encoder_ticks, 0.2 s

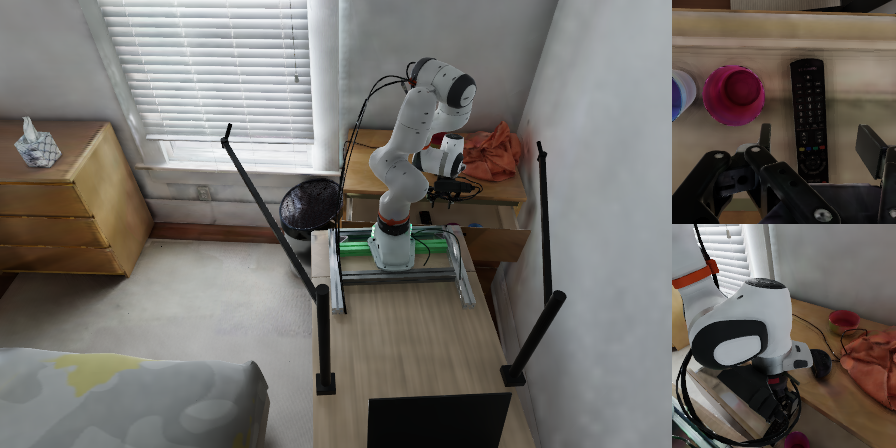R joints -60 14 8 -161 -27 170 -20, 222 -251 -19, -9 1 -100, 11 99 0, 67. Camera -1206 252 1310, 71 -2 -71, -3 -100 0
1365,2207,2135,216,1737,3983,1821,67

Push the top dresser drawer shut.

1354,2155,2157,198,1757,3935,1810,67
